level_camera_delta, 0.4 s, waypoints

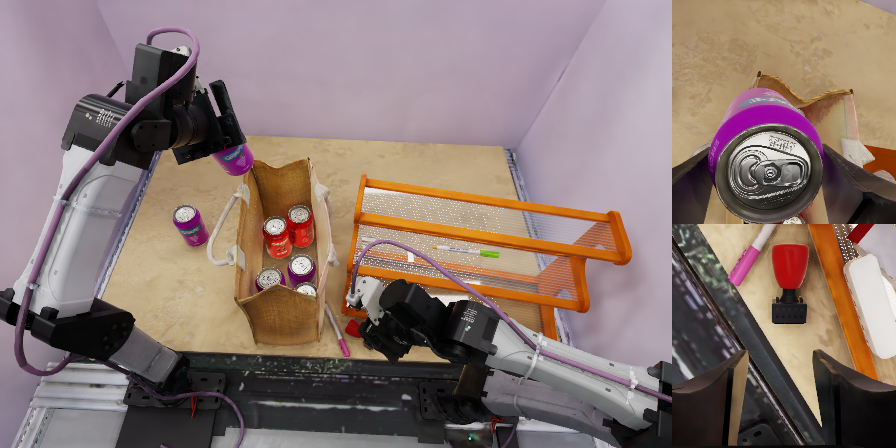R 110 747 227, -48 82 31, 52 -2 85, 45. L -193 471 487, 8 62 78, 94 -30 14, 69. Camera 860, 2 83 55, 100 -2 0

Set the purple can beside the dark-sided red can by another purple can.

R500500500500500500501 L388507577510506517481
